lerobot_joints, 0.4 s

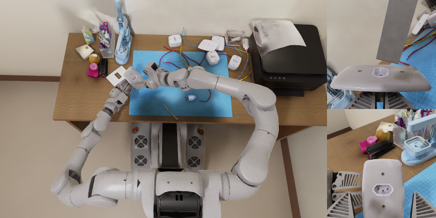R joints -4 -32 -95 -100 95 -32 -13, 561 174 143, 35 65 -67, 83 -55 -10, 95. L joints 102 50 11 -97 -6 -16 -3, 589 222 85, 88 -44 -16, -45 -68 -57, 12. Camera -15 55 1252, 34 -1 -94, 1 -100 2
{"right_j1.pos": -3.7, "right_j2.pos": -32.2, "right_j3.pos": -95.0, "right_j4.pos": -100.5, "right_j5.pos": 94.7, "right_j6.pos": -31.9, "right_j7.pos": -13.1, "right_grip.pos": 79, "left_j1.pos": 101.7, "left_j2.pos": 49.6, "left_j3.pos": 11.4, "left_j4.pos": -97.5, "left_j5.pos": -6.1, "left_j6.pos": -16.2, "left_j7.pos": -2.7, "left_grip.pos": 10}

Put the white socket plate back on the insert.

{"right_j1.pos": -3.6, "right_j2.pos": -32.2, "right_j3.pos": -94.6, "right_j4.pos": -100.6, "right_j5.pos": 94.7, "right_j6.pos": -31.8, "right_j7.pos": -13.4, "right_grip.pos": 80, "left_j1.pos": 101.7, "left_j2.pos": 49.6, "left_j3.pos": 11.4, "left_j4.pos": -97.5, "left_j5.pos": -6.1, "left_j6.pos": -16.2, "left_j7.pos": -2.7, "left_grip.pos": 0}
